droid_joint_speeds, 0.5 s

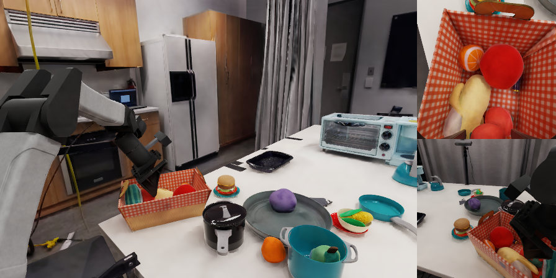R joints 45 125 101 -49 27 53, 360 298 91, 50 -13 -86, -21 -98 3, 61. Camera 120 -319 423, 59 76 -26, 78 -62 -4

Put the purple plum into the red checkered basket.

[-0.04, -0.14, 0.23, -0.34, -0.01, -0.05, 0.19]
